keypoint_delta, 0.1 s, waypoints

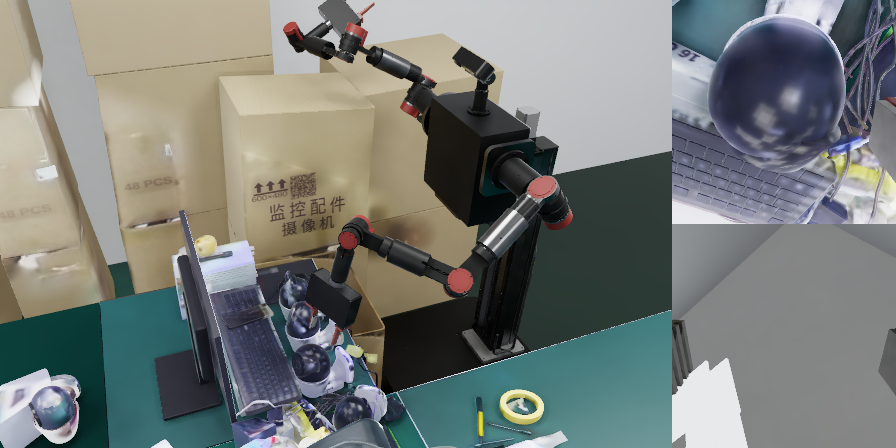R 103 562 2269, 79 -48 39, -62 -53 58, 70. L -33 1133 1154, -22 97 -7, 72 11 -69, 70. Camera 1335, 0 56 83, 100 0 0

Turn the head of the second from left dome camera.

R500500501500500498500500498 L489514490500501499499501499
